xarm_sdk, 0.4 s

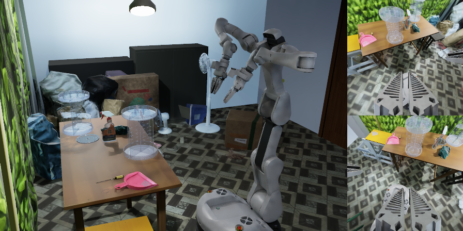R 219 -123 359, 40 13 -91, 31 -95 0, 18. L 234 87 358, 43 -29 -85, -44 -89 8, 18. Base. Camera 1191 1797 957, -31 -89 -34, -94 33 0
right.set_servo_cartesian([219.0, -123.1, 359.4, 179.8, -24.9, 18.1])
right.set_gripper_position(128)
left.set_servo_cartesian([233.5, 87.4, 358.3, 174.7, -30.9, -23.4])
left.set_gripper_position(125)
base.move(0.0, 0.0, 0.0)

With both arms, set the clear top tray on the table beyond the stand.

right.set_servo_cartesian([219.2, -123.0, 359.6, 179.8, -24.9, 18.1])
left.set_servo_cartesian([233.5, 87.3, 358.2, 174.6, -30.8, -23.5])
left.set_gripper_position(124)
base.move(20.1, -2.0, 0.1)
